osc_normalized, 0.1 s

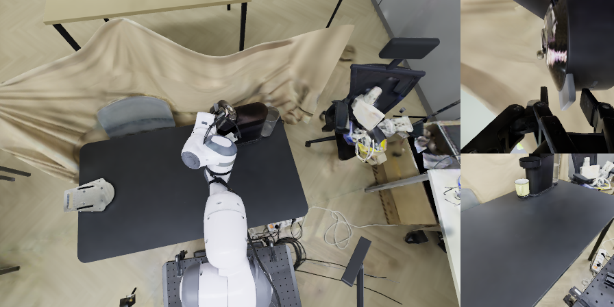R 790 -84 415, 78 -33 -54, -9 78 -61, 41. Camera 312 -68 1258, 31 -5 -95, -15 -99 0

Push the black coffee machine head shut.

[0.000, 0.000, 0.000, 0.000, 0.000, 0.000, 0.09]
